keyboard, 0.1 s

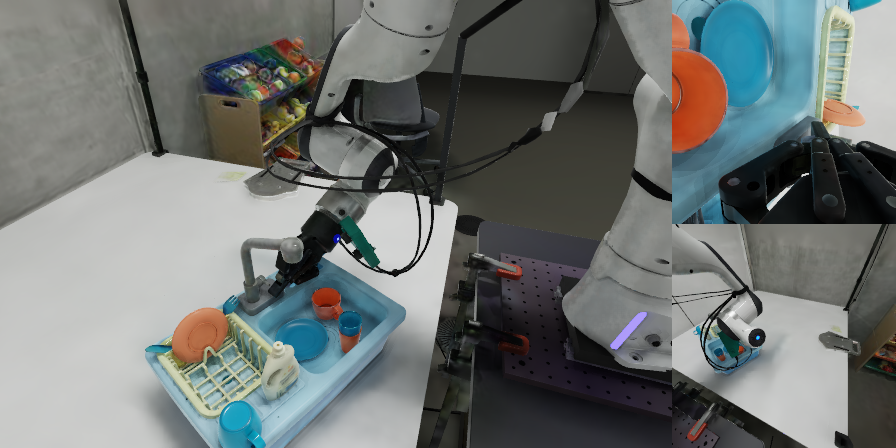R -111 504 521, -61 51 -61, -36 -86 -36, 0. Camera 640, 0 57 82, 100 0 0

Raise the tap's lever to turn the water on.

-
